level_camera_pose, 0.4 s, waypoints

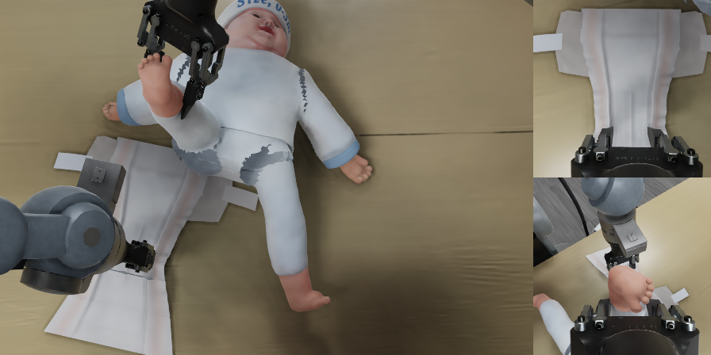R -113 668 325, -29 86 -42, -82 1 58, 47. L -198 922 198, 2 99 12, 98 1 -21, 47. Camera 948, 0 94 33, 100 0 0
R472667331471586458418501558047 L451730299502599512598501479047

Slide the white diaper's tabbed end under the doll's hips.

R472667331471586458418501558036 L464731299503599511597500477036
